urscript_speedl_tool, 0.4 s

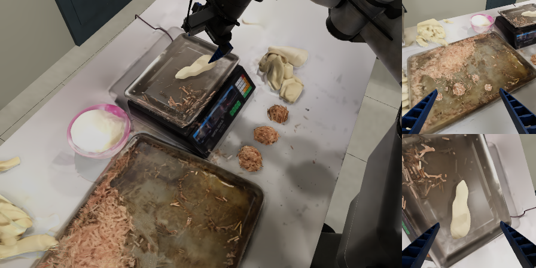R 12 570 646, -39 92 9, -57 -31 76, 100. L 4 501 -85, -51 58 63, 78 -1 63, 101. Camera 770, 2 86 52, 100 -2 0

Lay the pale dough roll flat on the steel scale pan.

halt
